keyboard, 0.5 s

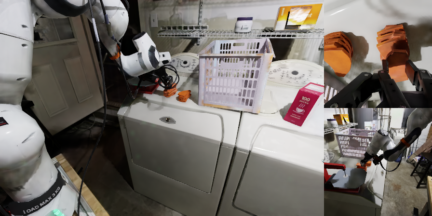R 22 382 881, 37 85 36, -70 0 72, 33. Camera 449, -2 52 85, 100 4 0

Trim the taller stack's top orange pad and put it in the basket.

> a87 r37 w49 q9 x33
